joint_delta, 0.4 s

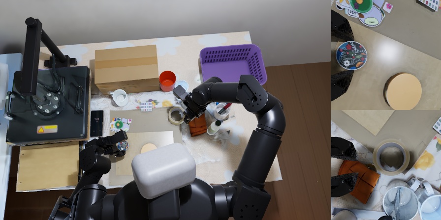R joints -116 -26 143 -102 -138 39 -22, 382 -163 105, 0 0 -100, 59 -81 0, 24. L joints 17 36 -13 -130 -41 50 -77, 283 216 27, 11 -32 -94, -95 -30 -1, 60. Camera 77 -13 1296, 29 -2 -96, -9 -100 -1

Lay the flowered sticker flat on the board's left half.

R500500500500500500500499 L520492503508503486521497
